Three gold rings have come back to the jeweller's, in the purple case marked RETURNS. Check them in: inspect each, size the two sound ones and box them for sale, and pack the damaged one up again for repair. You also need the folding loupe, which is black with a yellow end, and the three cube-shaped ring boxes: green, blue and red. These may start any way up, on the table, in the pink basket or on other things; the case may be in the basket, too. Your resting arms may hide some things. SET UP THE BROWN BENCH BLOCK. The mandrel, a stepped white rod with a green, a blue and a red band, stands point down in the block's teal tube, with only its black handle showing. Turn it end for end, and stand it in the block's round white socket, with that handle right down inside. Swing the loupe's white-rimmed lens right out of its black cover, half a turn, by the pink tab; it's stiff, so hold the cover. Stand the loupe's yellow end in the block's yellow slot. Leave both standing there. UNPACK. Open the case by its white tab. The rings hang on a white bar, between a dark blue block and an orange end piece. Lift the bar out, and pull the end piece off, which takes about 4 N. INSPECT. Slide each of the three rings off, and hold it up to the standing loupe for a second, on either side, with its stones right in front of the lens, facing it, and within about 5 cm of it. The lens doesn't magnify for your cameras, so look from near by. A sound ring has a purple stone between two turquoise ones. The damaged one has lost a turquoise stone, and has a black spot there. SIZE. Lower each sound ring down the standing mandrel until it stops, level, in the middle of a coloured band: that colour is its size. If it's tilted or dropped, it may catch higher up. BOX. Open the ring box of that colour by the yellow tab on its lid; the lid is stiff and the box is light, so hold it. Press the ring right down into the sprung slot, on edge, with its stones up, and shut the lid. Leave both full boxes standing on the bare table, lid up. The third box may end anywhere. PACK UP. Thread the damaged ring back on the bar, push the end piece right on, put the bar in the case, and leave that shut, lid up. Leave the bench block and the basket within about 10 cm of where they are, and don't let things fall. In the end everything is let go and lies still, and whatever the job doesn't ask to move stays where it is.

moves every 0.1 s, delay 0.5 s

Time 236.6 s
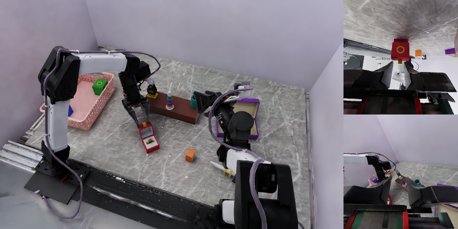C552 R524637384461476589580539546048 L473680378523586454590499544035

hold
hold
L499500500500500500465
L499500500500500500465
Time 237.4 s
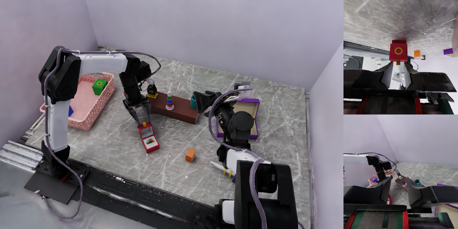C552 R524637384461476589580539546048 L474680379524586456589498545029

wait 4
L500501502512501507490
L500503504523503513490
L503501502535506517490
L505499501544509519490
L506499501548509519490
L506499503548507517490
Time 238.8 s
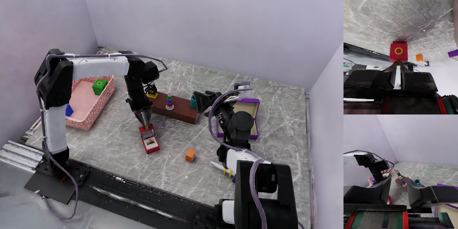C552 R524637384461476589580539546048 L476679374511597477593498536011

L509505499547509502490
L510507496546510499490
L509510495541511497507
L509512494536511495500
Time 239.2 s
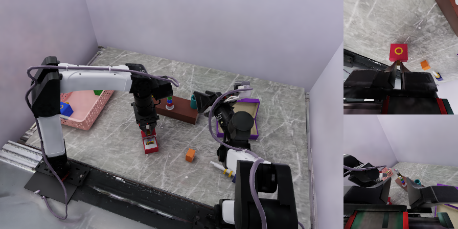C552 R524637384461476589580539546048 L478680369497598518597499522012

L508514495528509495500
L506514495524508496500
L505514497520507498500
L503513497517507498500
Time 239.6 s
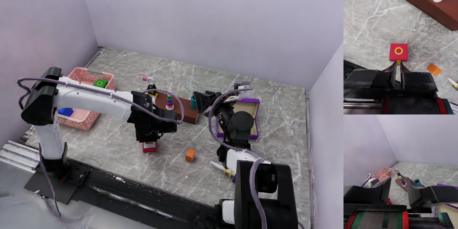C552 R524637384461476589580539546048 L479682365496584554600499508011

L504508500512504498500
L505503501508502498500
L506500502505501498500
L505500503504501498500
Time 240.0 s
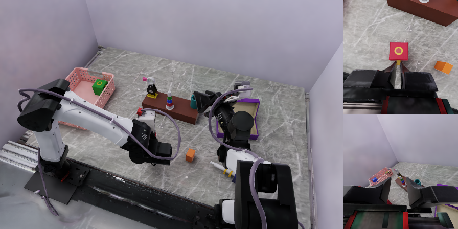C552 R524637384461476589580539546048 L478688360505563577600499494012

L505500503504501498500
L505500503504501498500
L505500502503500498500
L504500502
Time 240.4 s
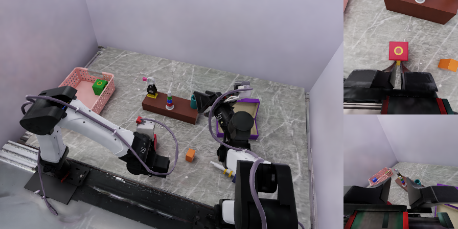C552 R524637384461476589580539546048 L477690359509556582599500489012

L503499501
L502500501
hold
hold
hold
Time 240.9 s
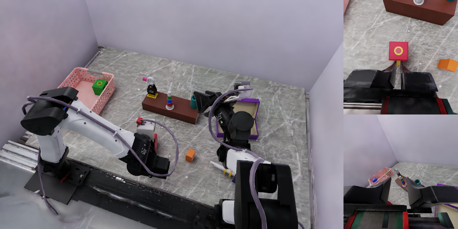C552 R524637384461476589580539546048 L478690360510554584599500488012

L502499499
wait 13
R498525488488492488493 L500500500500500500522
R497551476476485477493 L500500500500500500522
R503557465471481467495 L492491493501500503518
R507555459471479463500 L484482486502499506500
R510554456469479462500 L486471482502500506500
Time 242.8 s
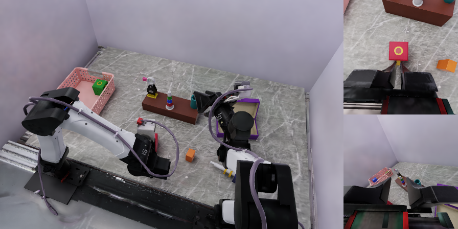C552 R524637384461476589580539546048 L479690360510553584599499488012

R512560451465479462500 L487464481502501506500
R514563445461479461500 L489461490502501505500
R517562440459479460500 L489459498501500504500
R521559439459479458500 L488469502501500504500
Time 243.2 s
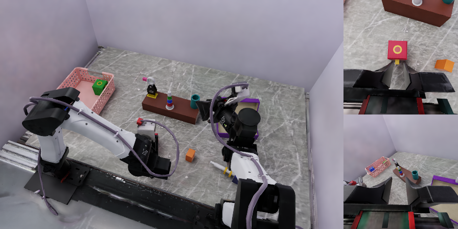C552 R526645379451497587583530547042 L480690359511554584599496490033

R525559440458480456500 L487477504501500504500
R527557441459481457500 L486484504502501504500
R526552444461482459500 L487488504502501504500
R527546448464483460500 L489488503501501503500
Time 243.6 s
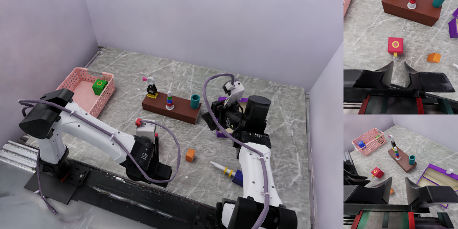C552 R530654371445532577584514553042 L481682353512554584599495489033

R528539453467484460500 L489488503501501503500
R525536457469484462500 L491489503
R523534459470484464500 L493493502
R520533462471485467500 L495498502
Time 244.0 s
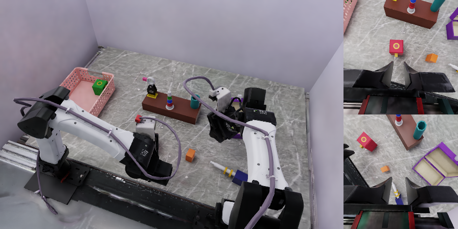C552 R536667359456573552577502564042 L481678352511554584599496489033

R518533462472486470500 L498502501
R516524467478491479500 L499502501
R514514474485495486500 L499502500
R512505482491499492500 L499502500
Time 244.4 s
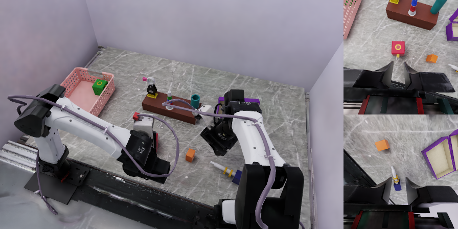C552 R541679348480596521565497576042 L479675353511554584599497489033

R509503484492499494500 L500502500
R507503484492499496500 L500502501
R506503484492499496500 L500502501
R506503485493500497500 L500502500
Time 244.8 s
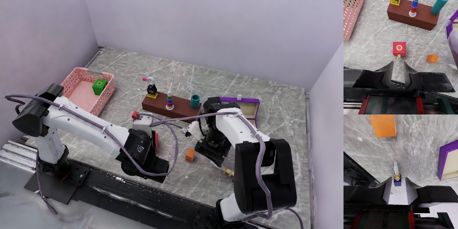C552 R543687341502600501553498585042 L478674353511554584599498489033

R504503488494500498500
R502502493496500499500
R500501497
hold
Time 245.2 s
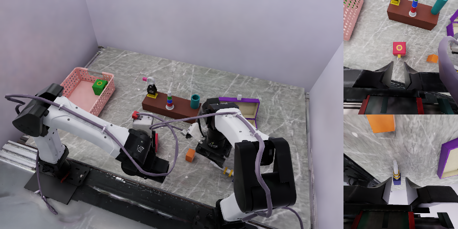C552 R544687341505600500553497585042 L478674353511554584599498488033

hold
hold
hold
hold
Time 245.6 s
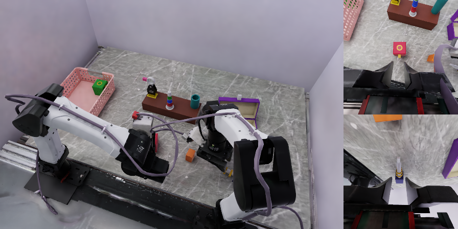C552 R546688337508600494552501585042 L478674353511554584599499488033

R501507503
R503512504502500500500
R503516505
R503514506503501500500
R502511508504501500500
R502510507503501500500
R502510505
R502511504
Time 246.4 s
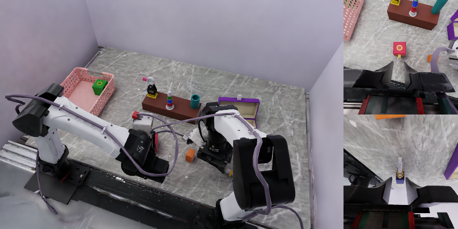C552 R546689336508599492552503585042 L478674353511554584599499488033

R502511503
R502509504
R502506505
R502503506
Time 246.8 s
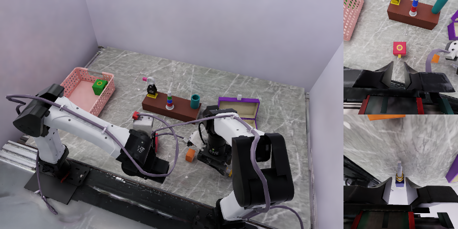C552 R546693336508599493552502585042 L478675353510553584599499488033

R501502506
R501502505
R501501504
R501501502
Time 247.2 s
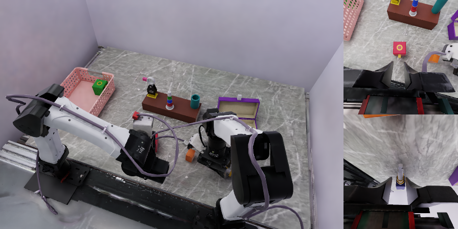C552 R547696335508599492552503585042 L478675353510553584599499488033

hold
hold
hold
hold
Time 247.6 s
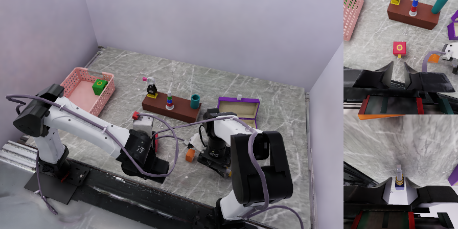C552 R547696336508599493553502585042 L478675353510553584599499488033

R500500500499500500460
R500500500499500500460
R500500500499500500472
R500499501500500500479
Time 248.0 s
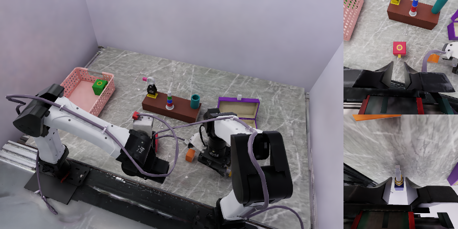C552 R547696337508599494553501585042 L478675353511553584599499488033

R500499501500500500479
R500499501500500500479
hold
hold
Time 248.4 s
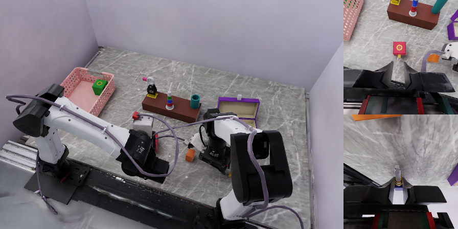C552 R547697336508599494553501585022 L478675353511553584599499488033

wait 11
R495499503 L492494512499501501500
R490498504500502500490 L484488523498502503500
R484499507 L472477537496502503500
R479499509 L467464546494501501500
R476500509 L464458549493501499500
R475500509499503501490 L463462547492503501500
R475500508499503501490 L463468544491504502500
R475499507498503501490 L464472543490505503500
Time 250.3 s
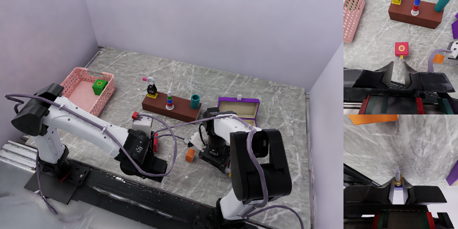C552 R547696337508599494553501585023 L476676354510553584599502487033

R476495503497503500490 L467473542489506502500
R477490500496503500490 L469472541489507501500
R480478501499506502490 L470472541490508500500
R482468503502509504490 L473469541490509499500
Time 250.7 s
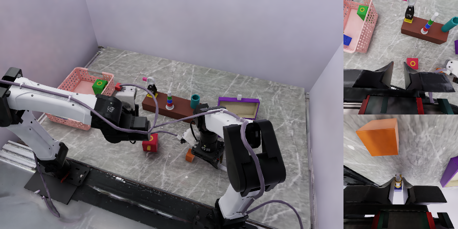C552 R541696342509599494552501586023 L464664371507556583600501491033

R473468519513518510490 L475462544493507495500
R462471533523526515490 L477456547496505492500
R452473545532532520490 L480457544498504491500
R445473556539535524490 L483460541500503492500
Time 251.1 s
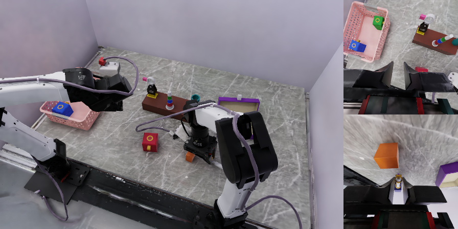C552 R534694346510599494551500586023 L447655388501563578600504496033

R443471562543537526490 L497471528500506493500
R443468566545538527490 L507482515500507494500
R446468564545538527490 L513489505501508495500
R450468562544539527490 L513488503502507494500
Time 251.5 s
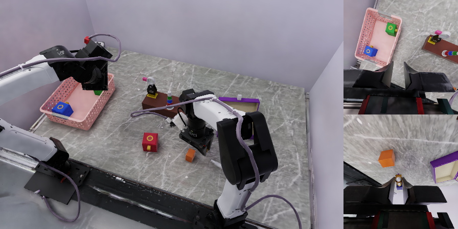C552 R528687353505600503563494578023 L433648403495569572600505502033

R453467561544539527490 L512488504502506494500
R455463561545540528490 L512488504502506494500
R456463560545540528490 L510488504503504494500
R459468558544540528490 L508490504503503495500
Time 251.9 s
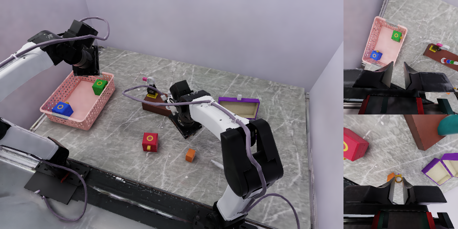C552 R513681368493592539585485551023 L427642411494571570600503504033

R461471554543540527490 L505494503502501497500
R463468552544540527490 L503495503502501498500
R461461552545538528490 L501496502
R459455552546537528490 L500498502
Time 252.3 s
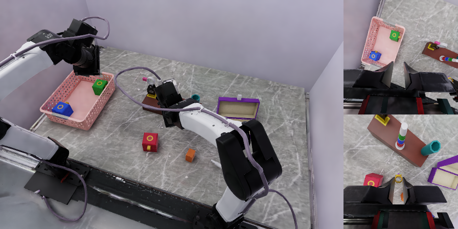C552 R499675384494570571598490518023 L429641410499571570600502500033

R464458552541532526490
R469466549535526523490 L498499500
R487477543524518517490 L498500499
R500485536515511512490 L498500499
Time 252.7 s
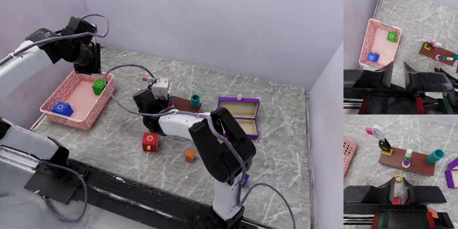C552 R486675398511545589599504486023 L431640411503571571600499498033

R506486522509506508490 L498500499
R508484514507504507490 L498500499
R503486506506503506490 L498500499
R497488501505501506490 L498500499
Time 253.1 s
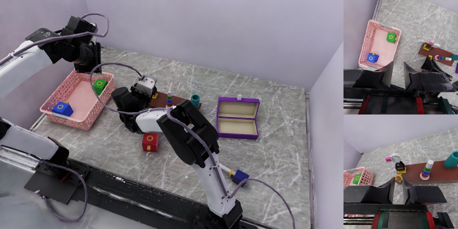C552 R473670414528518594591527468023 L431639411503570571600498497033

R496488501505501505490 L498500499
R496489501505501505490
R497489501505501505490 L498501500
R498491501504501504490 L498501500
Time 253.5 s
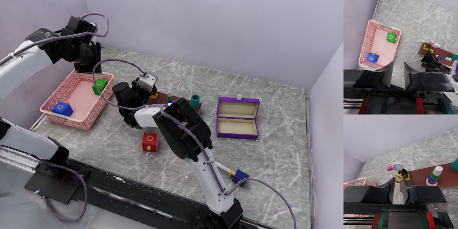C552 R474669421534514593587533464023 L431639411503570571600498497033

R500494500503501503490 L498501500
R500496499
R500498499
hold
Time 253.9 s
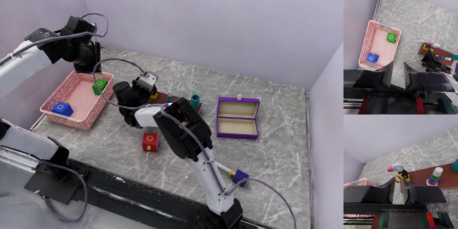C552 R474668422534513593587534464023 L431639411503570572600498497033

hold
hold
hold
hold
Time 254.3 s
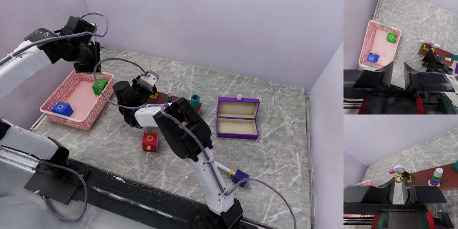C552 R474666422535511593585538464023 L431639411503570572600498498033

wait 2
R499500490499501499490
R499499482
R497494475498502498490
R496487472498501498490
R499465474
R503451475502502501490
R511454467503499501490
R516464458503495501490
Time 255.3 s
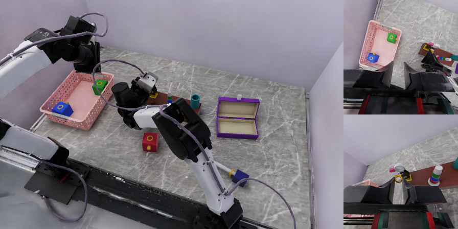C552 R474667421535511593585539464023 L431639411503570572600498498033

R526481455502482492490
R530486460503470486490
R533491475503458479490
R531489489504451477490
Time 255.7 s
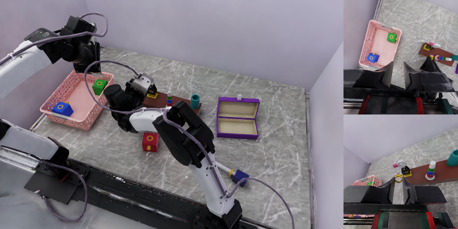C552 R470660412534510594585538465023 L431639411503570572600498498033

R532488499504449477490
R530493499504448477490
R517495516504456480490
R505498533503464484490
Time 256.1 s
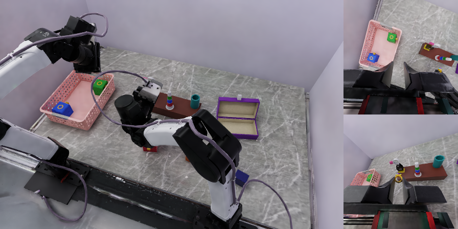C552 R479657397519510598593531478022 L431639411503570572600498498033

R487505542502476489490
R477510545501485494490
R478518529501490496490
R486520515501494498490
